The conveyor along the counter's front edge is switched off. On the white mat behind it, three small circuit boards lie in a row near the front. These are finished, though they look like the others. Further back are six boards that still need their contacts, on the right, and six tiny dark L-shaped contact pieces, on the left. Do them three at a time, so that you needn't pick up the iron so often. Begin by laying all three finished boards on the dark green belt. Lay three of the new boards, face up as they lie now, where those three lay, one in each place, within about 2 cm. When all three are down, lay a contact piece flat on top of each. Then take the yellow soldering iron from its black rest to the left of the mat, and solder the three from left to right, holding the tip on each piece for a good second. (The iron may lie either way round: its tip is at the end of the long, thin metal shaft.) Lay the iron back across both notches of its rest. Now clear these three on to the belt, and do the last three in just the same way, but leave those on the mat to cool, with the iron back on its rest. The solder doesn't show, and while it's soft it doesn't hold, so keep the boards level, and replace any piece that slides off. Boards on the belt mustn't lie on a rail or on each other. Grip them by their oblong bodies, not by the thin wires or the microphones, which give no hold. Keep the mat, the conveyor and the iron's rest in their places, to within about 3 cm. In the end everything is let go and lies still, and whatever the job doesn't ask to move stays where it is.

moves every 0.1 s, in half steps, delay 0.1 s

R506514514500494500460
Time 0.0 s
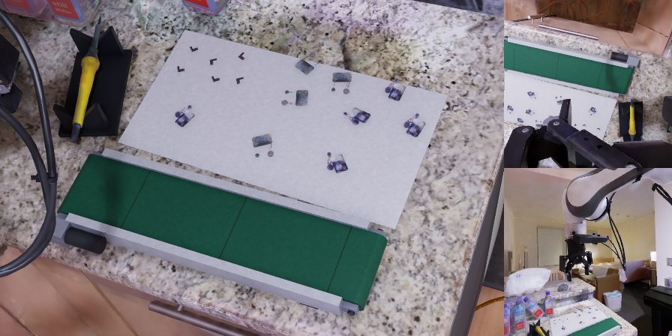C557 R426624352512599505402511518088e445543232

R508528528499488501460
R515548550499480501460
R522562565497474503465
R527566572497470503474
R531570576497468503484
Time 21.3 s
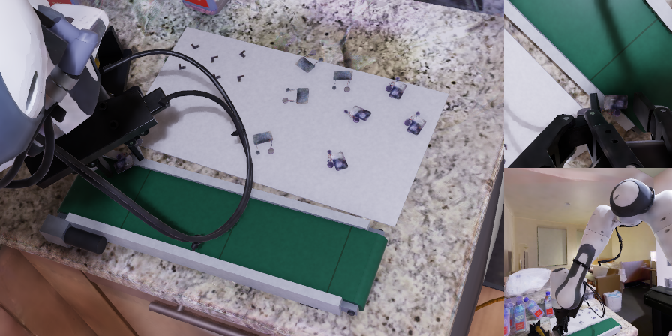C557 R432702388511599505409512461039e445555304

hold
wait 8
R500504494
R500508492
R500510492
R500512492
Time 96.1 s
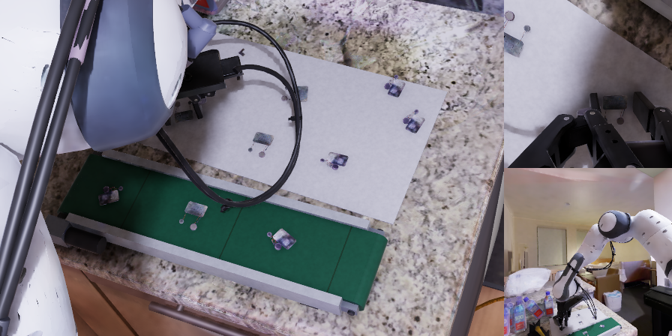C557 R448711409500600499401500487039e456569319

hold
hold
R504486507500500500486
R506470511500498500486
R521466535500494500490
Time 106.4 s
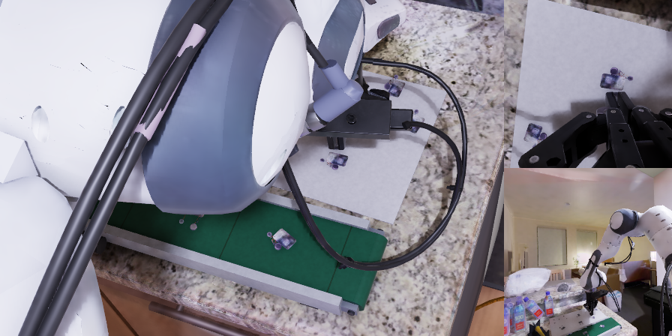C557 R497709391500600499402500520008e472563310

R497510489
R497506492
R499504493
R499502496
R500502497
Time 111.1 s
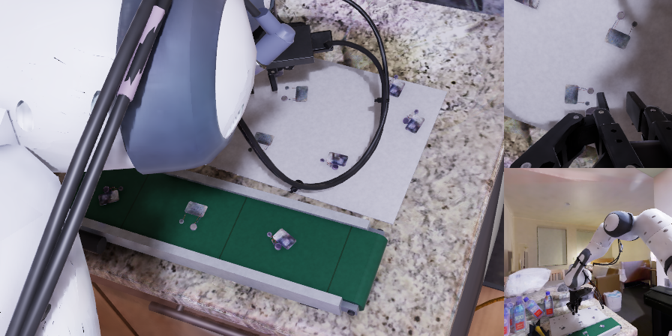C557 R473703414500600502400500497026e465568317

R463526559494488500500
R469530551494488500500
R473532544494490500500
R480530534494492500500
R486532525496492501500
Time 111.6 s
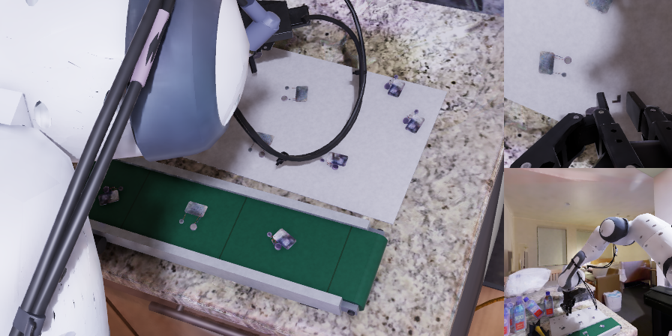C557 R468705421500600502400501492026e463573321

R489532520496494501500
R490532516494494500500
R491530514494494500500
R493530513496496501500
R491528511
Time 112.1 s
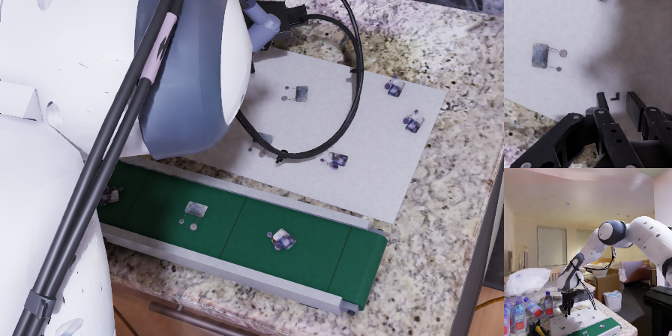C557 R468707423500600501400500491026e463576323

R493526510
R493524510
R491524511
R493524513
R493526513
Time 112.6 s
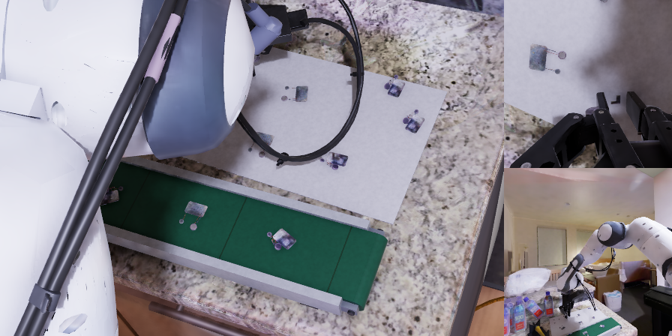C557 R467709422500600501400500491026e463577323

R493524513
R493522513
R493520513
R493518513
R493516510
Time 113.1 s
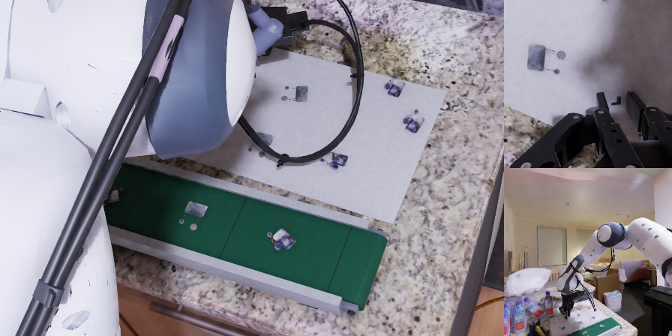C557 R467710423500600501400500490026e463578324

R496512507
R497506503
hold
R500502497
R499502496
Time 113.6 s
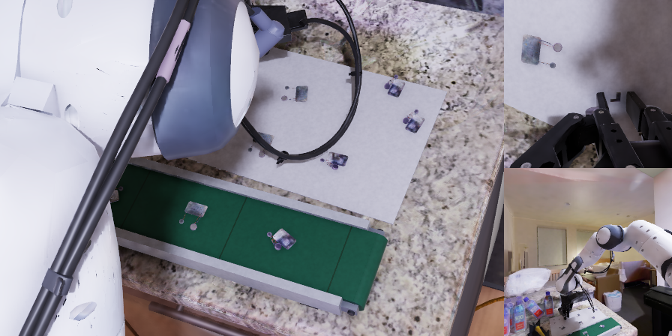C557 R467712424500600500401500490026e464580325

R499502496
R499502496
R499502496
R499502496
R499502496
R499502496
R499502496
R500502497499500499474
R500502497499500499474
R499502496499500499478
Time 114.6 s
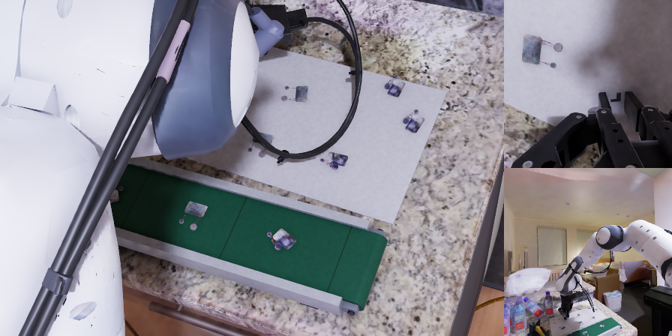C557 R467711424500600500401500489017e463580325

R499502499500500500488
R499502499500500500492
R499502499500500500492
R499502499500500500492
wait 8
R501482493500504500492
R503464489500508500492
R514460460500518500492
R526456435500528500492
R530452428501530499492
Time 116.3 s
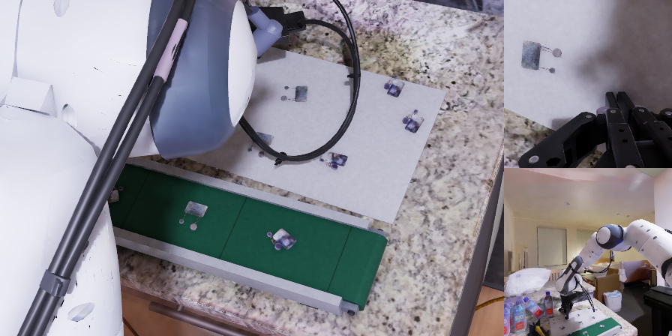C557 R467711421500600498400500493008e463578324

R536454425504530499492
R533456431506530500492
R530460436507528501492
R523462455508522500492
R521464465508518500492
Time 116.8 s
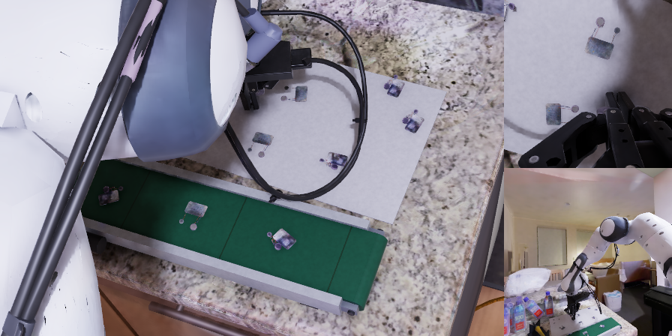C557 R472710409500600496400501508008e463571319

R517466472508516500492
R518468476508516500492
R517470480508514500492
R517470483510514501492
R516474487510512501492
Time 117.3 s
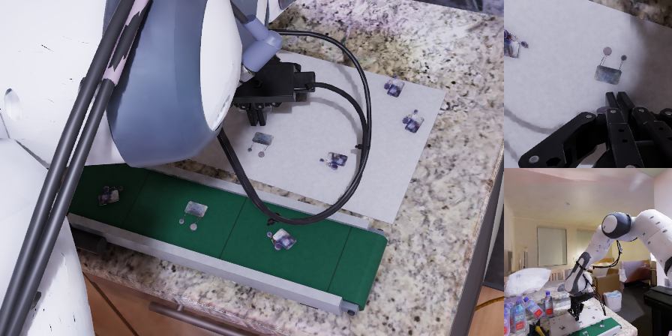C557 R473710404501600496401501514008e463568317

R514478492508512500492
R514480494507512501492
R511476500507510501492
R511474503507508501492
R511474503508506500492
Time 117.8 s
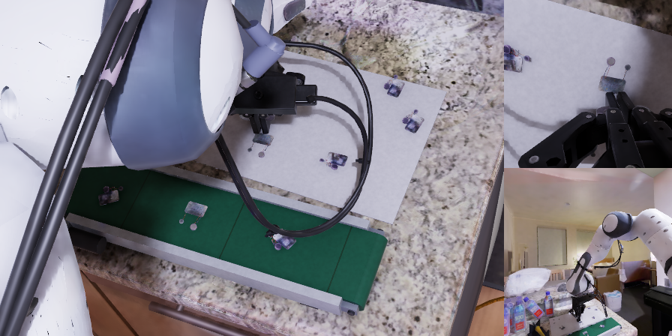C557 R474711401500600496401501517008e464567316

R511474503508506500492
R511474503508506500492
R511474503506506500492
R510476501506504500492
R506480503
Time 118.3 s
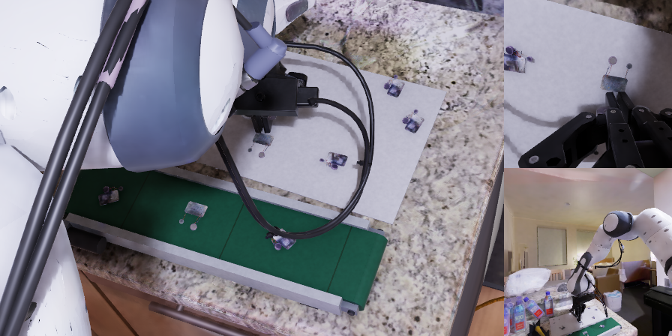C557 R475710401500600498402501519008e464566316

R501486501
R497494500
R496502501
R496504501
R497506503
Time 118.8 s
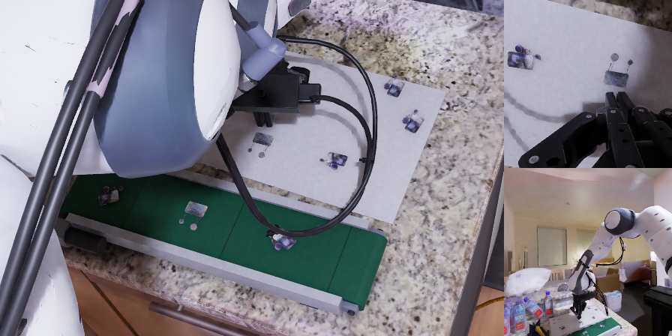C557 R476707401500600500402500520008e464565314

R496504504
R496504504
R497504506
R497504506
R499504504
R499504504
R501504504
R501504504
R500508500
R500510494
R499508493
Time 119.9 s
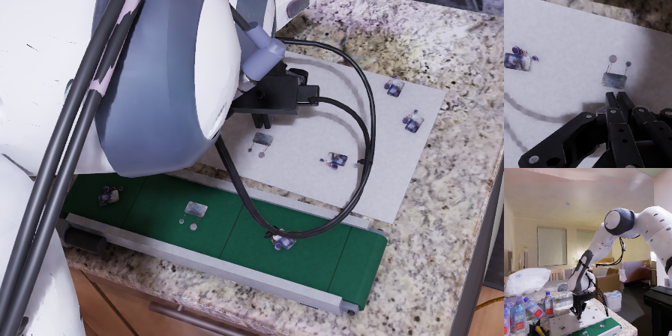C557 R475708401500600500402500519008e464565314

R499508487
R497508483
R497506483
R497506483
R497502486
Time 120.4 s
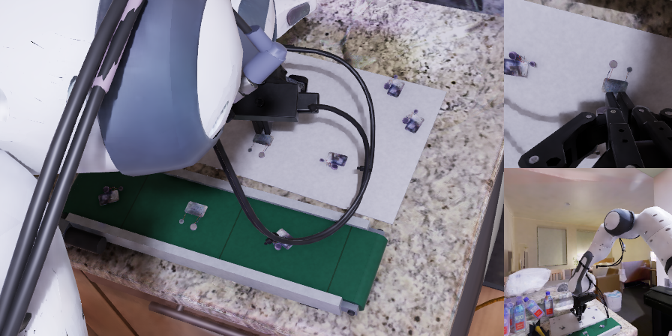C557 R475710400500600500402500519008e464565314

R499500487
R500500489
R499498490
R500498492
R500498492
R500496492
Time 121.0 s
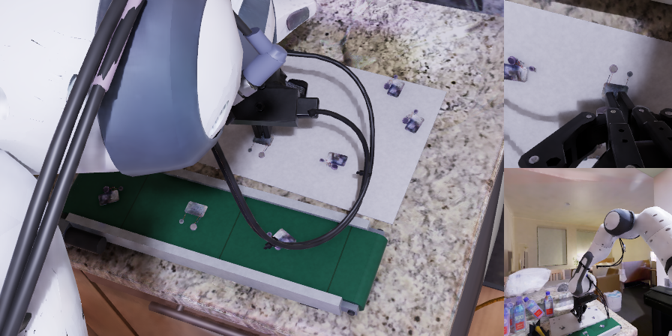C557 R474711399500600500402500519008e464565314

R500496494
R500494494
R500494494
R500494494
R501496496
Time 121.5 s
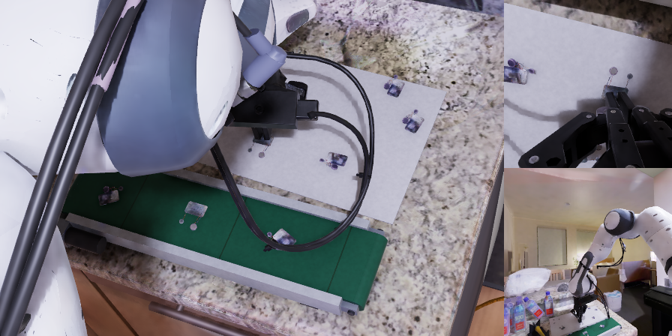C557 R474711399500600500402500520008e464565314

R501496499
R501496501
hold
hold
hold
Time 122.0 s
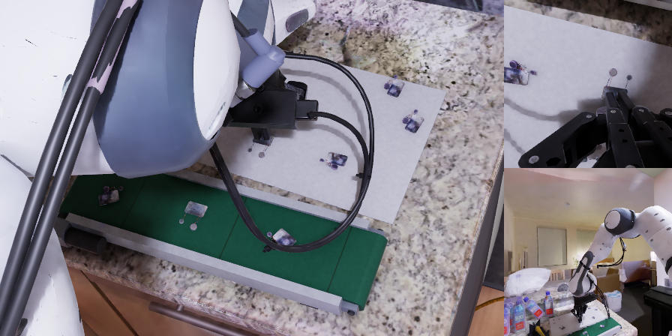C557 R474710398500600500402500519008e464564314

hold
hold
R501502499500500500517
R501502499500500500517
R501502499500500500517
R501502501500500500507
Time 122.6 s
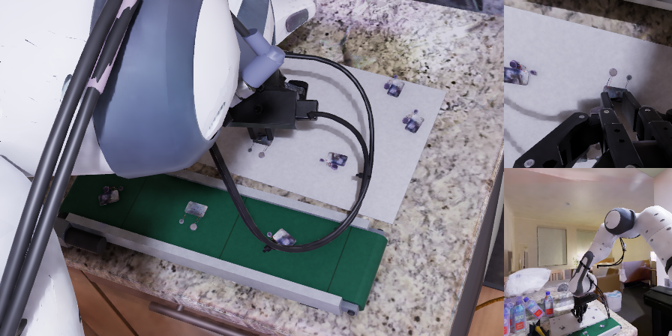C557 R474710398500600500402500519026e464564314

R501500501
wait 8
R497484511500498500500
R491468520500496500500
R480466545500488500500
R464472563497484500500
R453482578496478501500
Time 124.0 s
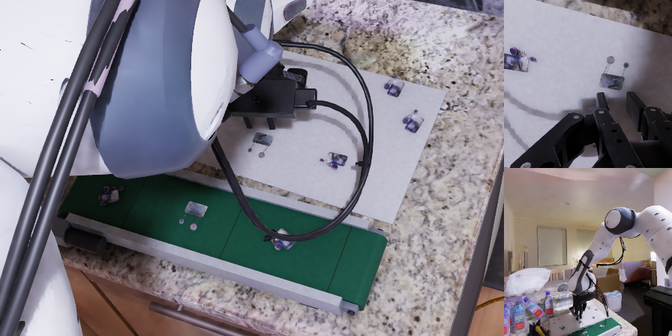C557 R474707402501600501402500518025e463564314

R449496587496476501500
R450508595496474501500
R454518596496474501500
R454522599494474503500
R456522595494476503500
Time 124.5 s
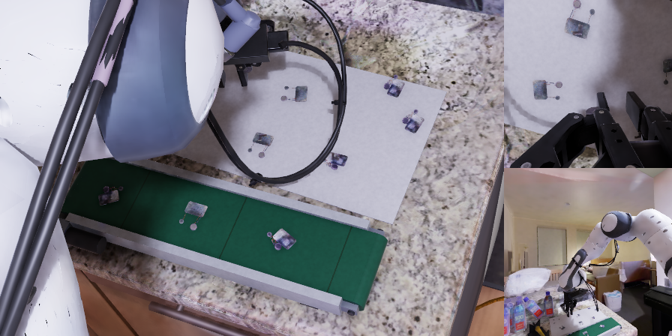C557 R465703416501600502400501506025e461569318

R463522582494480503500
R469524571496482501500
R474528559496484501500
R477528551496484501500
R481524538496486501500
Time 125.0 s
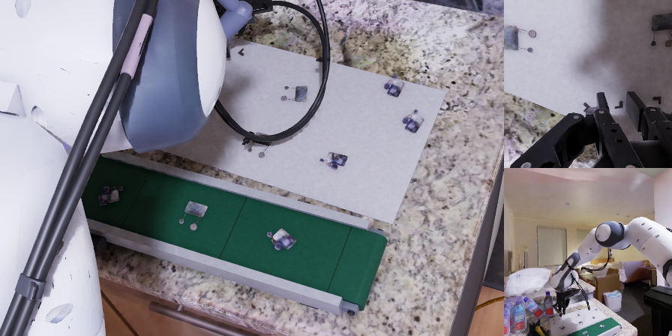C557 R460704429501600501400501497025e459578325

R486528528494488503500
R489530520494490503500
R489530514494492503500
R490528510497492503500
R490526507497492503500
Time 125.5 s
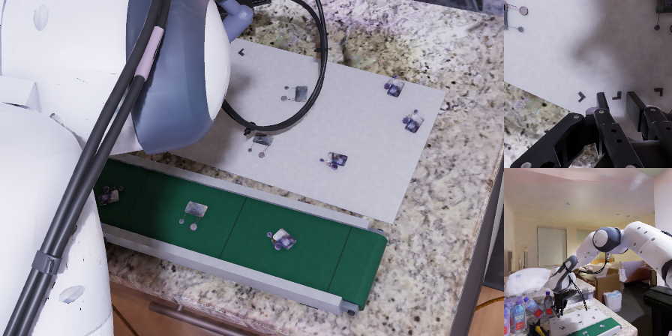C557 R459707433501600501400501494025e459583328

R490522507497494503500
R490520507497494503500
R490520507497494503500
R490520507497494503500
R490520507497494503500
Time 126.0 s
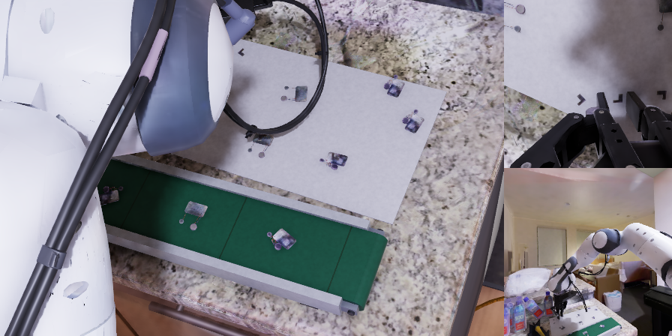C557 R459709433501600500400501494025e459584328

R490520507499494501500
R490518507499494501500
R490516507499494501500
R490514507499494501500
R491514508499494501500
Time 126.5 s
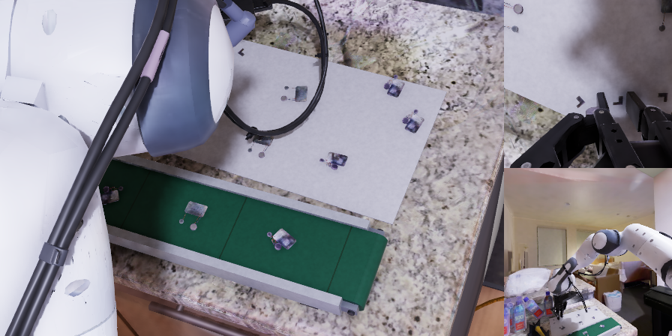C557 R458710433501600500400501493025e459585329

R493514507499494501500
R493512507
R494510503
R496504501
R499504499
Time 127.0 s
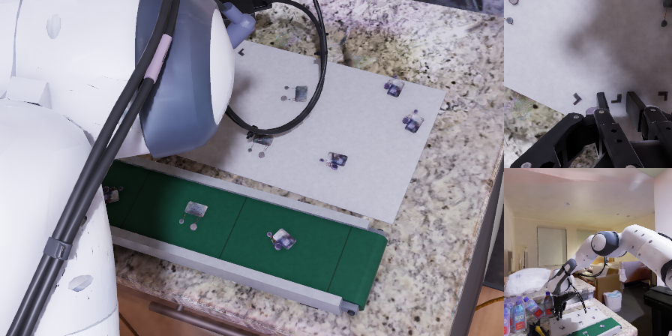C557 R458712434501600500400501491025e459587329

R499504496
R499504496
R499504496
R499502496
R499502496
R499502496
R499502496
R499502496
R499502496499502501475
R499502496499502501475
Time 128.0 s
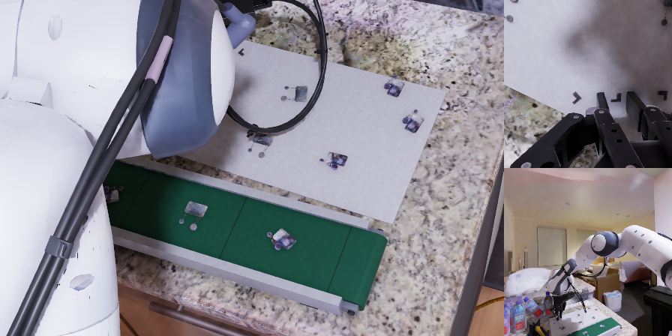C557 R457712434501600500400501490022e459587330

R501502496499502501479
R510502499500502500488
R510500499500502500493
R510500499500502500492
R510484496500494500493
R507468493500488500493
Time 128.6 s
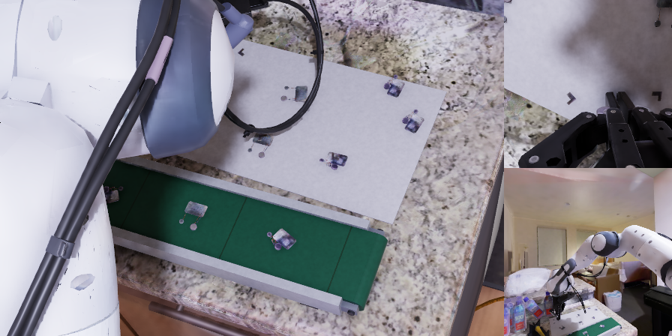C557 R456712434500600499401500490008e459587330

R499460479500472500492
R489454466500460500493
R480454452501452499493
R478456441501448499492
R476460436503446497492
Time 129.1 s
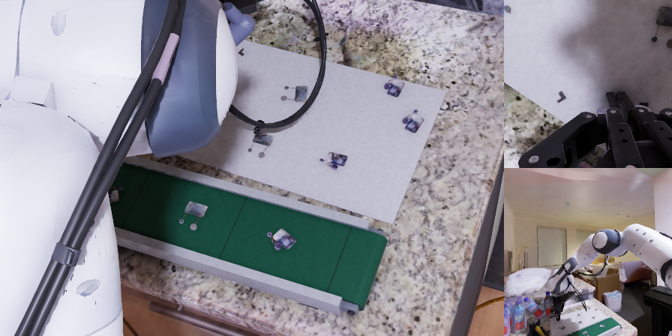C557 R453710429499600497405498467008e460584328

R476464436506446497493
R478466438507446499492
R480468441507448499493
R490468453507460499492
R495470460507466499493
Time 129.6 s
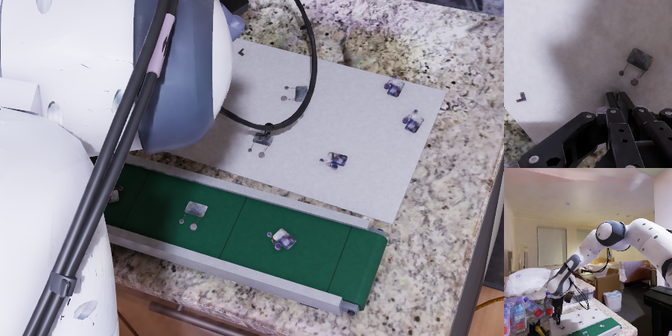C557 R447709420500600496419497441008e460578324

R496474467508470500492
R497476472510474499492
R499476476510476499493
R500476480508480497493
R501478484507484499492
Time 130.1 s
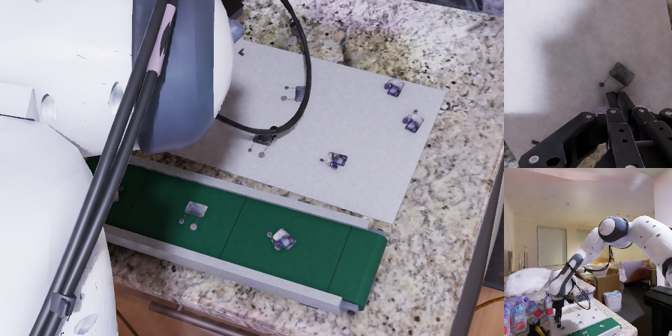C557 R444710415500600496431497427008e461574322

R501480487507486499492
R504484490508486500492
R507482493510490499492
R508480497510494499492
R508476500508496497493
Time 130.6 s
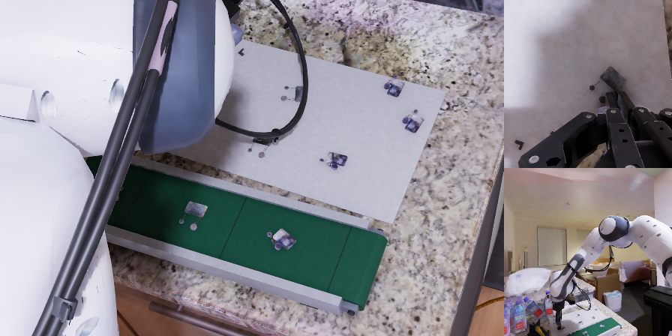C557 R443711413500600496436497423008e461574322

R508474500507498499493
R508472503507498499493
R508474503507498499493
R508476500507498499493
R506482497
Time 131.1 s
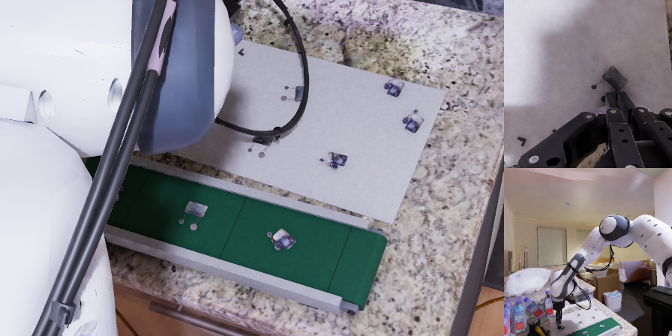C557 R444710413500600498437498422008e461573321

R503490494
R500498497
hold
R499506501
R499504504
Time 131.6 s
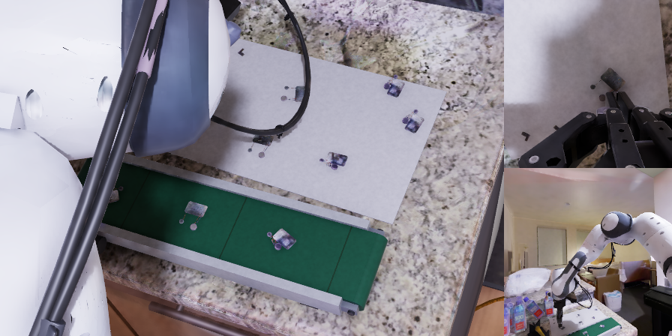C557 R444707412501600500437500422008e461570319

R500504506
R500504506
R500504506
R500504506
R500504506
R499504504
R503506503
R507510499
R508510497
R510512496
R511512492
R510510493
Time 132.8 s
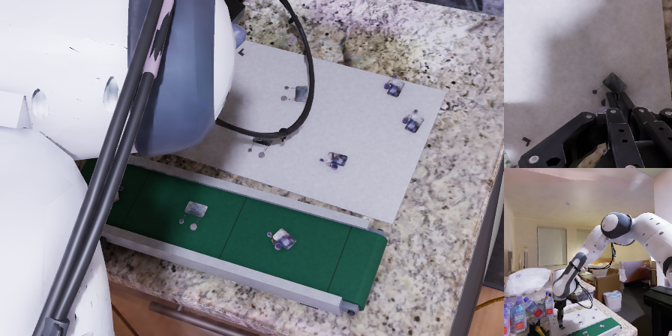C557 R446709412500600500437500422008e462571320

R509510492
R507506490
R504504490
R503504492
R503502492
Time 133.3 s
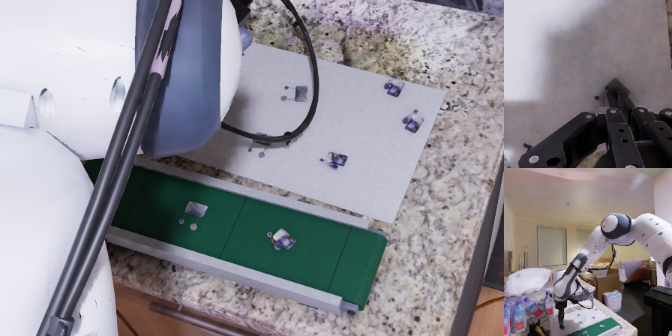C557 R446710411500600500437500422008e463571320

R503502492
R503502494
R504500496
R503498497
R504496499
R504496499
R504496499
R501496499
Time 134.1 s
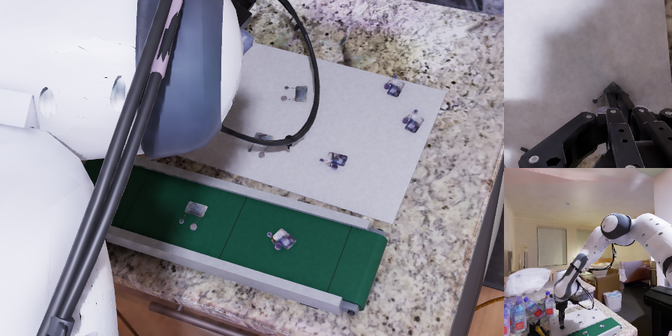C557 R447711411500600500437500422008e463571320

R501496499
R499496499
R499496499
hold
hold
hold
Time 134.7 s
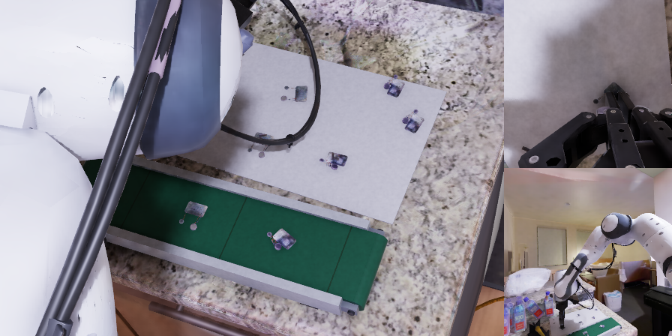C557 R447710411500600500437500422008e463571320

hold
hold
R500500500500500500518
R500500500500500500518
R500500500500500500517
R500500500500500500507
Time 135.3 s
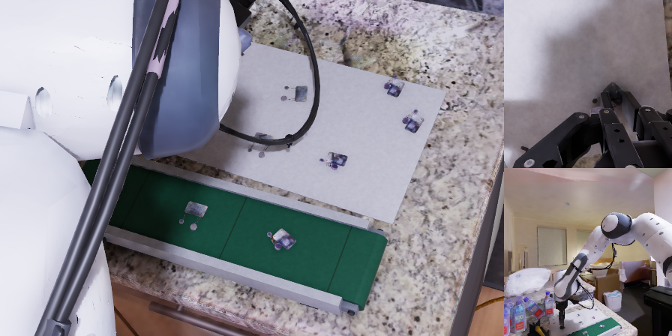C557 R447710411500600500437500422026e462571319

hold
hold
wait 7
R500484500500500500527
R500470500500500500527
R501458499496486496523
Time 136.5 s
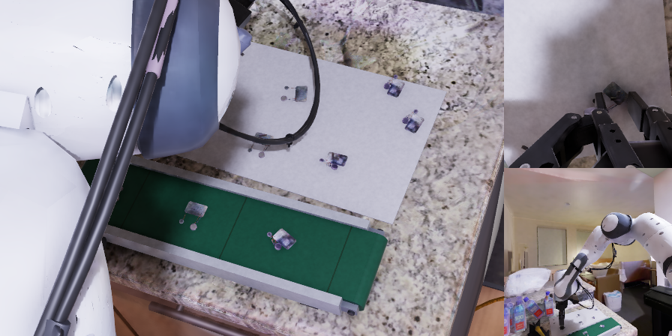C557 R447709411501600500438500422033e462570319

R500452494492470491514
R499450493487458487505
R497450494487450484500
R496452499489448483500
R497454500490448484500
